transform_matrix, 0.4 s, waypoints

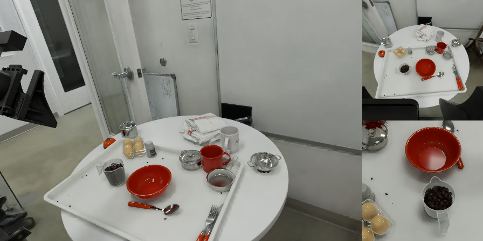R 336 1 407, 75 0 -66, 1 -100 1, 72. Camera 147 -520 587, 72 54 -44, 54 -83 -13
matrix: 0.656 0.006 0.755 0.336 0.009 -1.000 0.000 0.001 0.755 0.007 -0.656 0.407; gripper: 0.072

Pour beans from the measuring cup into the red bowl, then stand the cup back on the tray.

matrix: 0.636 0.025 0.771 0.346 0.008 -1.000 0.026 0.025 0.772 -0.010 -0.636 0.375; gripper: 0.066
